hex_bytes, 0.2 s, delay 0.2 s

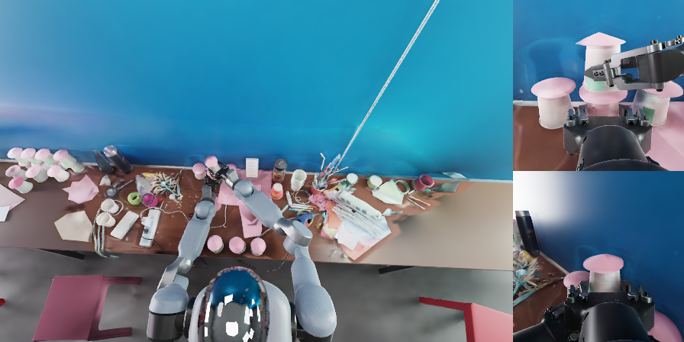R -243 1174 685, -65 35 68, 73 1 69, 61. L -240 1251 677, 3 37 93, 100 0 -3, 61. Camera 1277, 1 88 48, 100 -1 0

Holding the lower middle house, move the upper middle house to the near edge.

8758077887FF8087FA6D88008008008008008006EF
